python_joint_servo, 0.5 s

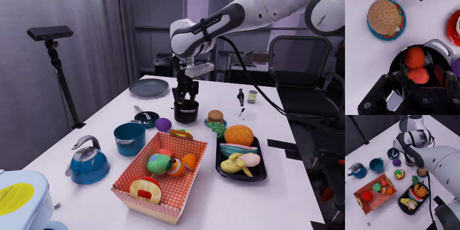R joints -19 63 -6 -55 8 110 5, 684 -276 84, -15 9 -99, 51 86 0, 61. Camera 505 507 494, 26 -83 -50, -95 -30 -1
arm.servo_j([-0.332, 1.107, -0.110, -0.963, 0.136, 1.911, 0.088])
arm.gripper.move(0.061)

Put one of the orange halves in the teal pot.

arm.servo_j([-0.193, 0.880, -0.153, -1.210, 0.089, 1.936, 0.199])
arm.gripper.move(0.060)
